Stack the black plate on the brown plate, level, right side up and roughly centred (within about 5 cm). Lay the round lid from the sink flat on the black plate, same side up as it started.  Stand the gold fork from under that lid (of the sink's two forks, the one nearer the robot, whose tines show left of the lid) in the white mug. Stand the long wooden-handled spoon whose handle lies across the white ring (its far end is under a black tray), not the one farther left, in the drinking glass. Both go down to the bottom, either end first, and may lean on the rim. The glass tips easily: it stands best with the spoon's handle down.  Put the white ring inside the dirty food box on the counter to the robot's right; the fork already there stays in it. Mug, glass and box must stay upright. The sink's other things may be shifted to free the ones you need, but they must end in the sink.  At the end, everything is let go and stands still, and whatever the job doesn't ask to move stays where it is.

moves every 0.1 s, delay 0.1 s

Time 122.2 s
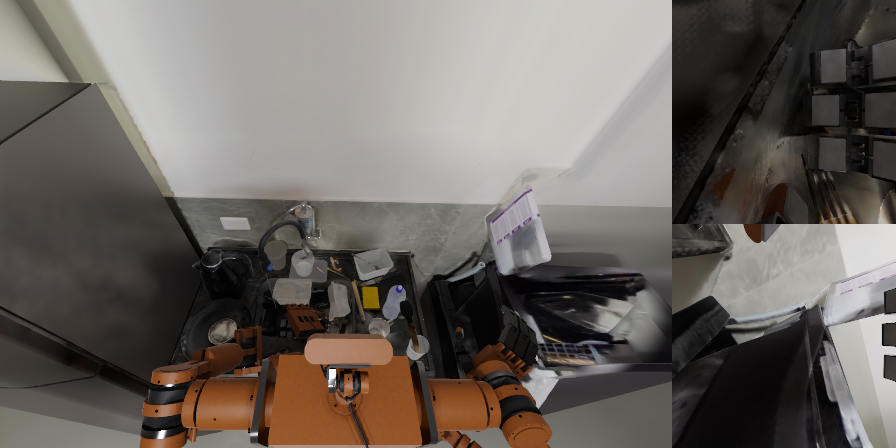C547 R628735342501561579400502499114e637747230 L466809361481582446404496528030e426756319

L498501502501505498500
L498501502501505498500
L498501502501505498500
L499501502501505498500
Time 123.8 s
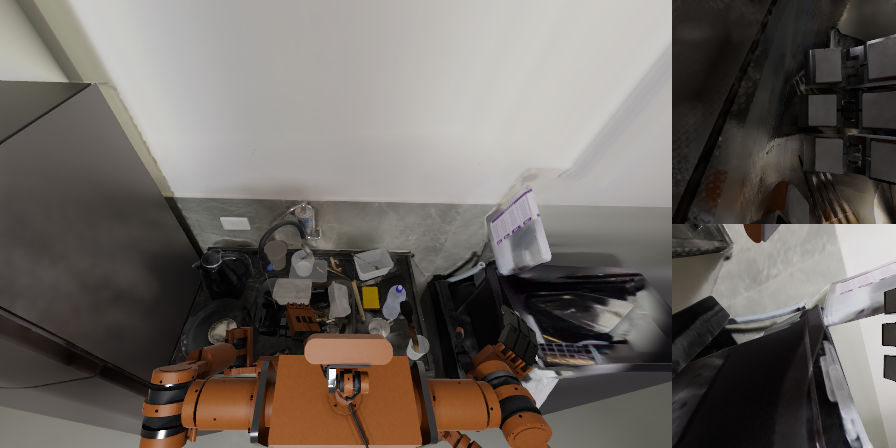C547 R628735342501561579400502499114e637747230 L465810363478584451408499540025e418757319

L501493500500497501506
L501492499500495501506
L502493499499490502500
L502495499498485503500
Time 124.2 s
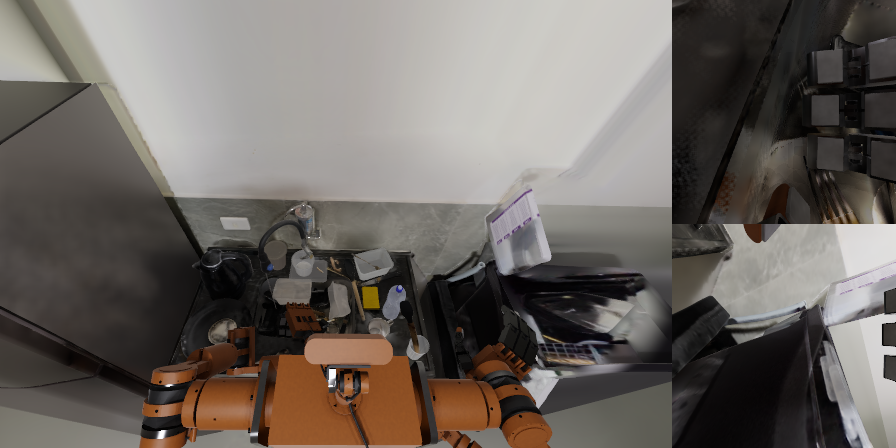C547 R628735342501561579400502499114e637747230 L465807362480583448405498532031e422757319

L502499499498487502500
L501502500499489501500
L500504501500494500500
L500505500
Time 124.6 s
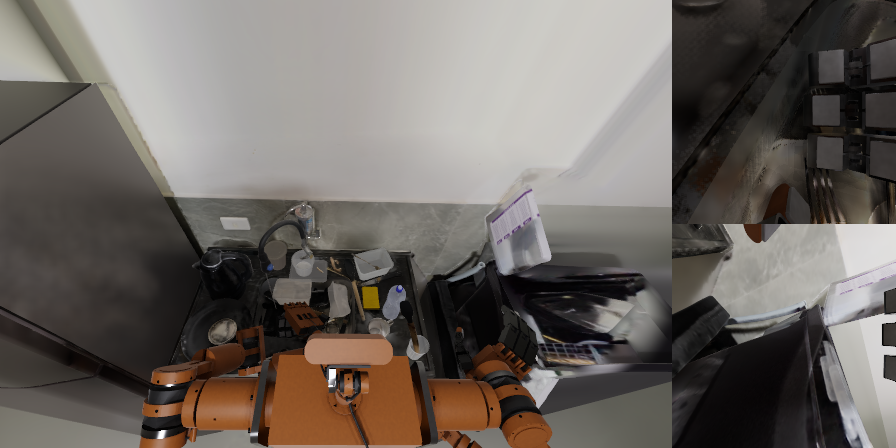C547 R628735342501561579400502499114e637747230 L466807363487582445402496517031e430755319

L500504500
L500503499
L500501499500502500500
L500500500500504500500
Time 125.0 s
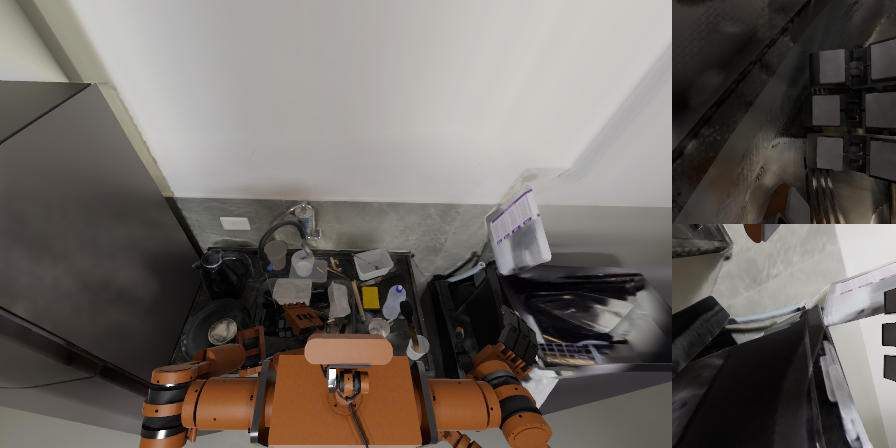C547 R628735342501561579400502499114e637747230 L466808363487582445402496517030e430755318

L500500500500505500500
L500500499500505500500
L500500499500505500500
L500500499500505500500
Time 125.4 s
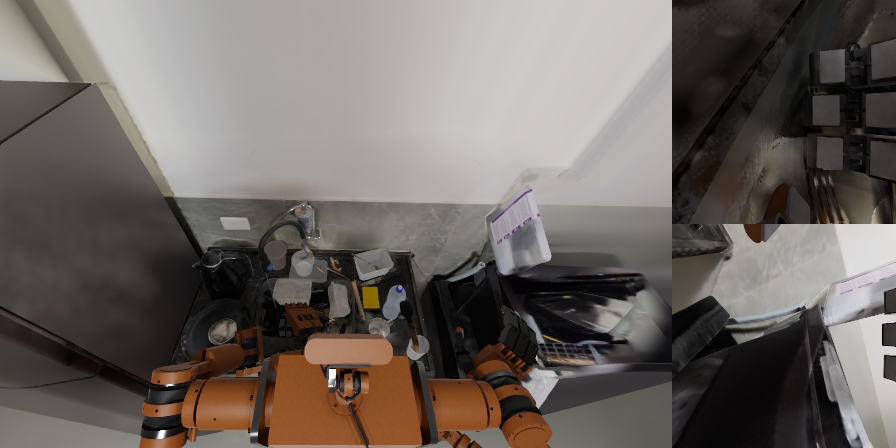C547 R628735342501561579400502499114e637747230 L466808362483582446403496524030e427756319

L499501500500505500500
L499500500500504500500
Le497503495
Le500503495
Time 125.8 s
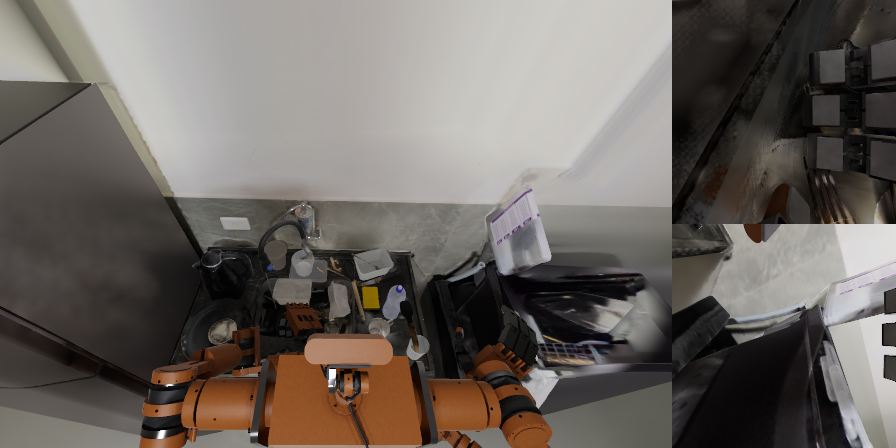C547 R628735342501561579400502499114e637747230 L466808362480582447405496530030e425756318

hold
hold
hold
L500499500
L500497500
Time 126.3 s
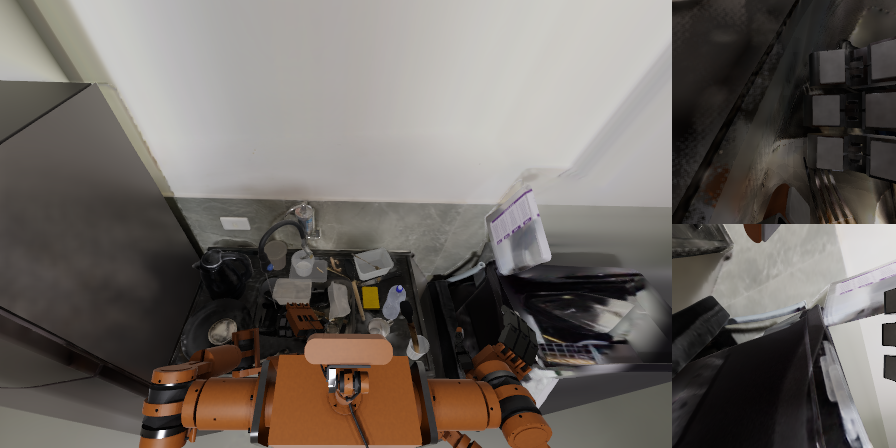C547 R628735342501561579400502499114e637747230 L466808362480582447405496530030e425757318

L501495501
L501494501
L500495500
L500495500
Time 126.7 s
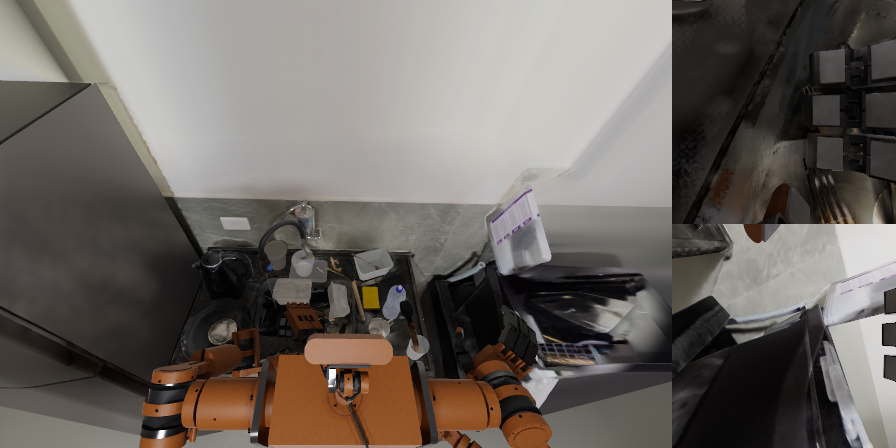C547 R628735342501561579400502499114e637747230 L466807362479582446405496530030e425757318

L500497500
hold
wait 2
L502499505502502499500e497499503
L509496517507507495500e490496511
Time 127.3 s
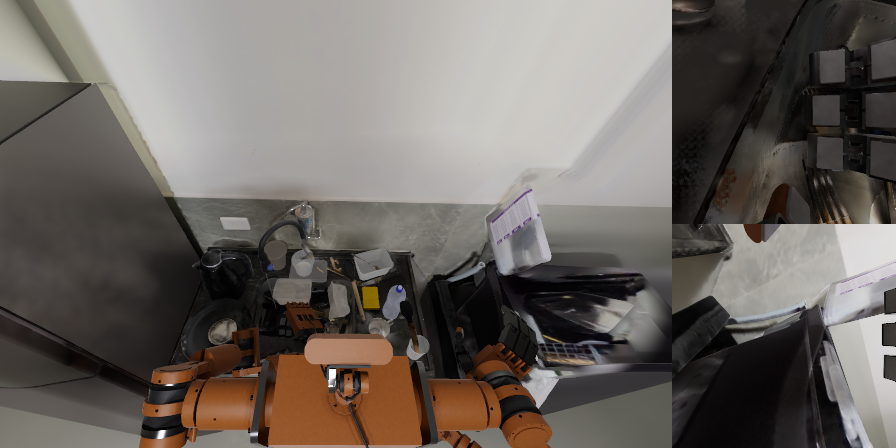C547 R628735342501561579400502499114e637747230 L466806362480582447405496530030e424756319

L518493529513514491500e480492520
L525490533516520488500e472487527
L527490529515523486500e467482532
L524493518512525487500e465478533
